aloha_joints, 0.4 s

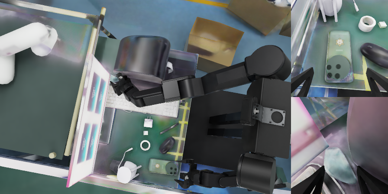R joints -43 -14 15 -32 -38 -52 -7, 641 -123 32, 72 -47 -51, -63 -75 -20, 55. L joints -38 -3 23 128 17 -13 -45, 213 299 86, 76 4 -65, 6 -100 1, 92. Camera 424 126 1260, 2 -15 -99, -98 -19 1
[-0.658, -0.047, 0.396, 2.241, 0.292, -0.221, -0.778, 0.92, -0.757, -0.251, 0.258, -0.561, -0.669, -0.908, -0.125, 0.55]

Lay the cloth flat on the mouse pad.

[-0.658, -0.047, 0.396, 2.241, 0.292, -0.221, -0.778, 0.92, -0.823, -0.250, 0.222, -0.443, -0.798, -0.875, -0.173, 0.57]
